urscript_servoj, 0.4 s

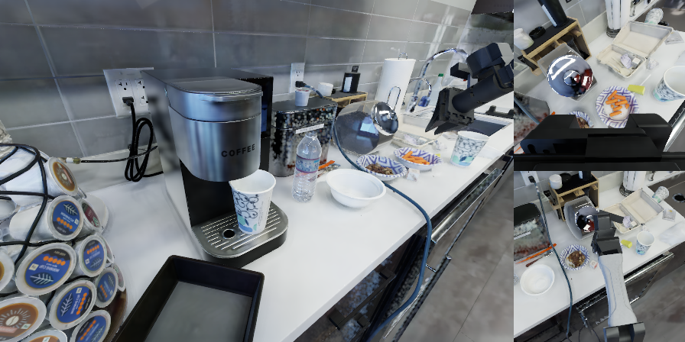R joints -21 126 135 -51 6 22, 523 -203 158, 65 -37 -66, -64 -74 -22, 27. Camera 279 623 380, 72 -49 -49, -56 -83 2
servoj([-0.3684, 2.1978, 2.3508, -0.8876, 0.1084, 0.3922])
rq_move(161)

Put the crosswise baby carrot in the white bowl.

servoj([-0.4191, 2.3290, 2.4204, -0.8558, 0.1367, 0.4674])
rq_move(162)
